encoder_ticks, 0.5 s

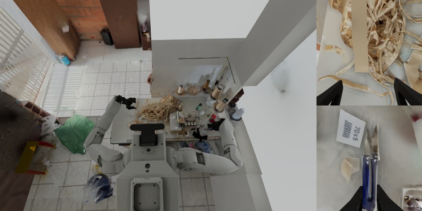R joints 12 -63 7 70 12 26 69, 362 -642 17, -2 31 -95, 100 6 0, 18. L joints 30 41 -37 -83 1 14 72, 608 165 168, 3 -66 -75, -100 1 -5, 67. Camera -99 -43 1526, 45 -2 -89, -5 -100 0
2183,1332,2126,2842,2188,2343,2828,18,2384,2513,1631,1098,2065,2207,2866,67

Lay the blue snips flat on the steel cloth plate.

2277,1289,2058,2908,2130,2302,2829,15,2384,2513,1631,1098,2065,2207,2866,68
